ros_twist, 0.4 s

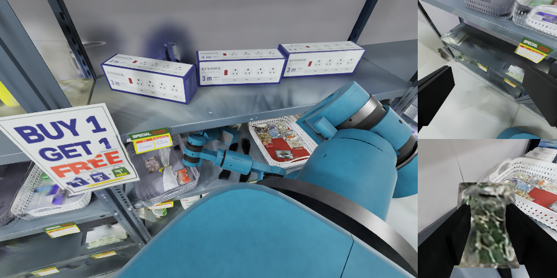R 406 -615 151, 11 -86 -49, -99 -12 -2, 35. L 487 300 117, 78 0 -62, 0 -100 0, 72. Base. Head -49 46. Camera 40 -44 773, 46 -52 -72, -75 -66 0

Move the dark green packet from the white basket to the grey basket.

right_twist: {linear: {x: 0.037, y: 0.043, z: 0.001}, angular: {x: -0.01, y: -0.02, z: 0.13}}
right_gripper: {position: 0.014}
left_twist: {linear: {x: 0.000, y: 0.000, z: 0.000}, angular: {x: 0.00, y: 0.00, z: 0.00}}
left_gripper: {position: 0.072}
cmd_vel: {linear: {x: 0.000, y: 0.000}, angular: {z: 0.000}}
head: {pan: 0.00, tilt: 0.00}
